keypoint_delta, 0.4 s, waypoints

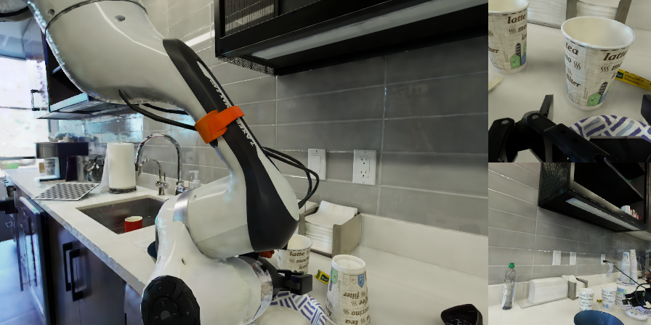R 74 283 509, 42 36 84, 90 -7 -42, 83. Camera 358, 0 10 100, 100 1 0

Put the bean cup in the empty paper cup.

R538523578506489505509503488
